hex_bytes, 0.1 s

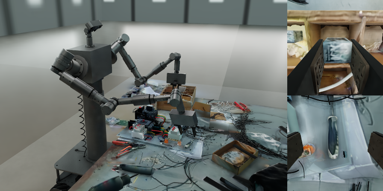R 266 763 1433, 30 93 21, 82 -14 -56, 78. L 257 725 2047, -4 99 -17, -96 1 29, 26. Camera 865, 0 34 94, 100 0 0

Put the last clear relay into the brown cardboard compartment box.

8008008008008008000007F480383D800800800BFB
